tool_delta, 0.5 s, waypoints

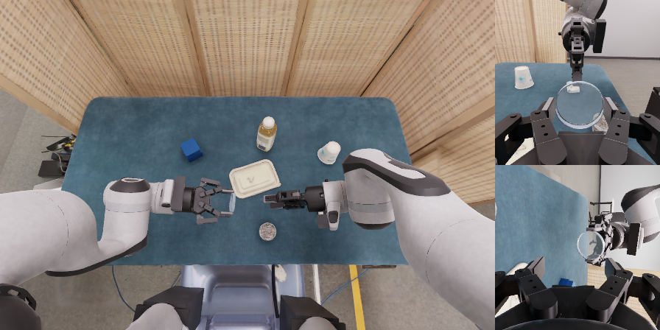R 71 675 136, -95 32 -1, -32 -95 3, 74. L -56 681 136, 98 21 -3, -2 -3 -100, 56. Camera 852, 0 94 35, 100 0 0

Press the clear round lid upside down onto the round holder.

R476508553463499497501 L501475517504524503460
